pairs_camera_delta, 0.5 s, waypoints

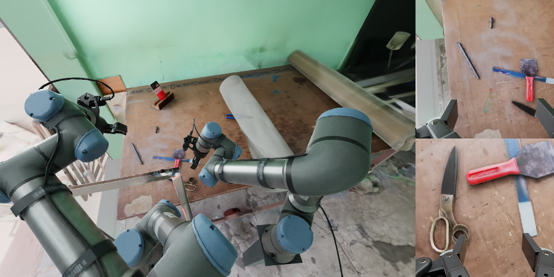R -76 134 945, -32 56 77, 26 -73 63, 66. L -384 -18 696, 0 19 98, 99 -10 2, 88. Camera 923, -3 -64 -77

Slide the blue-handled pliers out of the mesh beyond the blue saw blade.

R: position x=-6 y=-155 z=+132 rotation rx=+4.2 ry=+7.4 rz=-8.7 grip=-1
